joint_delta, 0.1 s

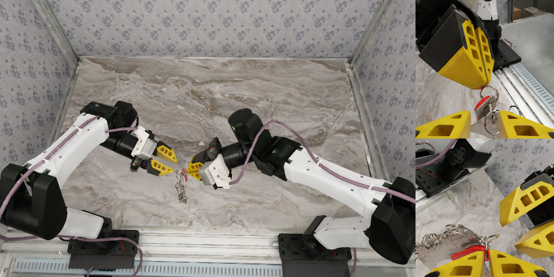R joints 49 74 51 -11 -48 -74, 137 42 237, -18 90 -38, 60 41 68, 3. L joints -17 80 59 -80 75 108, 148 90 241, -32 -91 -26, -93 35 -9, 18. Camera -163 -17 925, 50 3 -87, 3 -100 -1

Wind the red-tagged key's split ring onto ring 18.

R500500500500500500497 L501504498475496518501
